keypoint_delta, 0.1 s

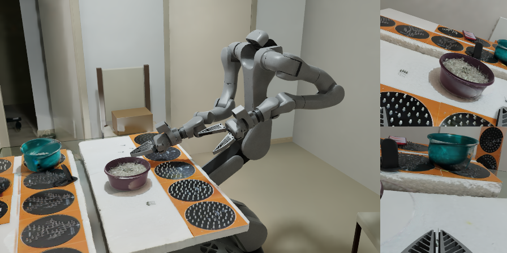R -268 746 1665, -92 35 -18, -24 -14 96, 3. L 76 636 1536, -87 37 -33, -44 -29 85, 119. Camera 840, 0 34 94, 100 0 0

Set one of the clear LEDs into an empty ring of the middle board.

R507484517522518467515513453
